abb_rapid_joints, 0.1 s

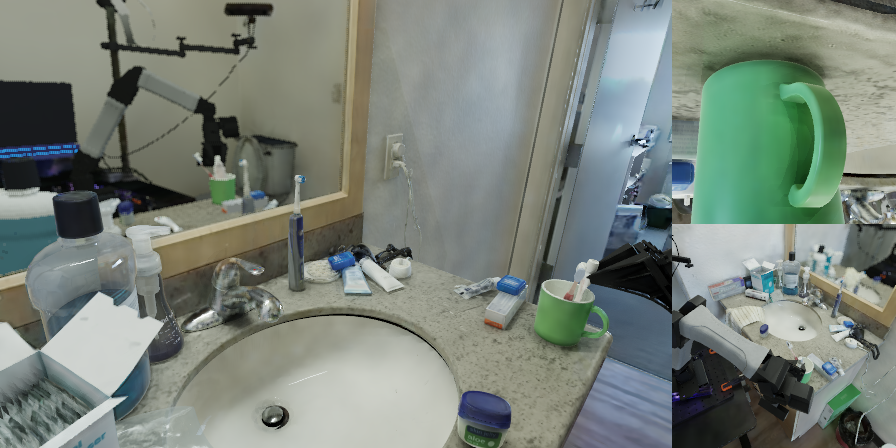R joints -54 122 96 -58 -49 103, 380 -259 124, 66 38 -65, -46 89 6, 22. Camera 244 434 396, 68 -65 -34, -68 -73 4
MoveAbsJ [-54.2,122.0,96.3,-57.9,-49.3,103.0], vmax, fine, tool0;
g_MoveTo 22.0;

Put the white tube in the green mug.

MoveAbsJ [-54.0,122.8,95.0,-56.6,-48.3,103.0], vmax, fine, tool0;
g_MoveTo 17.9;
